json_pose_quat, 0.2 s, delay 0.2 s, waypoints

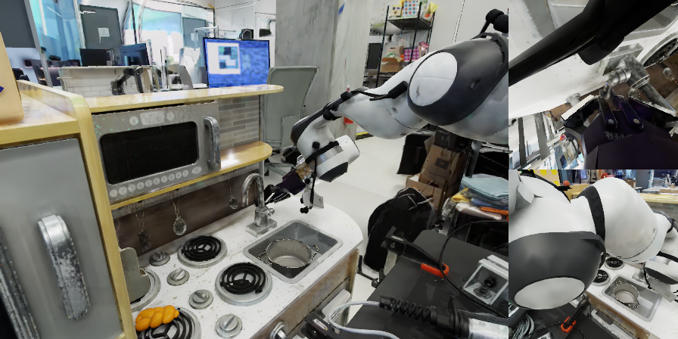R 805 -205 53, 62 47 -63, -18 87 47, 22. Camera 206 381 489, 68 -64 -35, -68 -73 0
{"arm": {"position": [0.805, -0.205, 0.053], "rotation": [0.344, 0.001, 0.902, 0.259], "gripper": 0.022}}

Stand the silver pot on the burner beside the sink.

{"arm": {"position": [0.805, -0.206, 0.048], "rotation": [0.350, 0.009, 0.904, 0.244], "gripper": 0.045}}
